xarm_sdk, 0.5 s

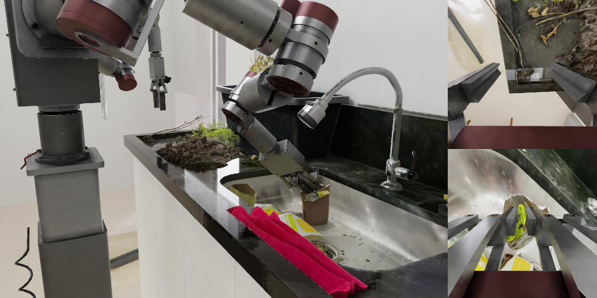R 559 -209 -31, 74 10 -66, 47 -79 41, 14. L 322 453 120, 3 -3 -100, -3 -100 3, 82. Camera -83 -1011 326, 41 88 -24, 91 -42 0
right.set_servo_cartesian([559.4, -208.9, -30.9, 148.5, -39.1, 51.7])
right.set_gripper_position(145)
left.set_servo_cartesian([321.9, 452.8, 119.9, 178.1, -1.6, -1.8])
left.set_gripper_position(846)

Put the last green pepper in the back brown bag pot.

right.set_servo_cartesian([559.1, -209.3, -37.3, 148.7, -38.6, 52.2])
right.set_gripper_position(299)
left.set_servo_cartesian([321.8, 452.8, 119.9, 178.1, -1.7, -1.8])
